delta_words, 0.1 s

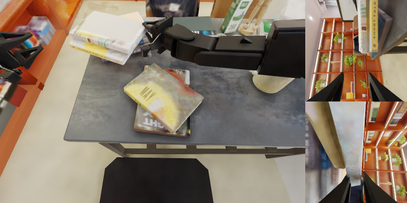R -21 295 451, -72 10 69, -7 -100 7, 20. L -347 268 338, 72 4 69, -4 100 -1, 42. Base. Camera 387, 0 88 47, 100 0 0

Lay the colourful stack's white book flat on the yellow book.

R up 8 near 2 tipleft 1 close 20 L right 15 down 18 away 14 ccw 3 tipright 1 open 1
